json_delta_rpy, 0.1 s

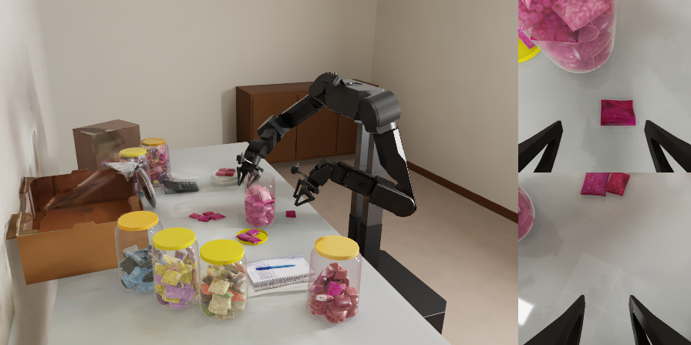R 412 -145 76, 48 31 -82, 56 -83 1, 44. L 269 86 79, 61 -20 -77, -35 -94 -3, 82. Camera 981 1630 809, -32 -88 -34, -94 34 0

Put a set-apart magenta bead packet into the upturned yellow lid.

{"right": {"position": {"x": 27.6, "y": 12.7, "z": 1.0}, "rotation": {"roll": -1.0, "pitch": 1.5, "yaw": -3.6}}, "left": {"position": {"x": 3.9, "y": 1.1, "z": -6.4}, "rotation": {"roll": 0.2, "pitch": 0.0, "yaw": -0.2}, "grip": 0.83}}
